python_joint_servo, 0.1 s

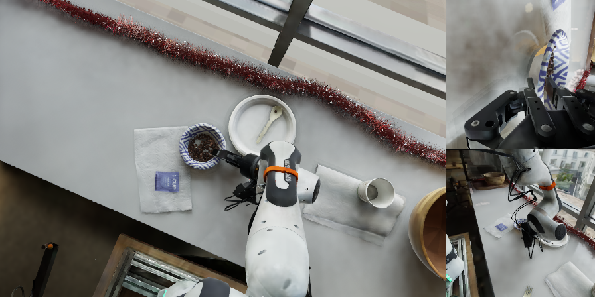R joints -25 27 14 -129 60 122 -59, 486 82 28, 2 82 -57, 3 57 82, 23. Camera 424 49 1065, 8 2 -100, 37 -93 1
arm.servo_j([-0.443, 0.472, 0.242, -2.246, 1.056, 2.126, -1.031])
arm.gripper.move(0.023)

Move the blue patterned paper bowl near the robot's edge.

arm.servo_j([-0.433, 0.474, 0.244, -2.252, 1.066, 2.160, -1.042])
arm.gripper.move(0.024)
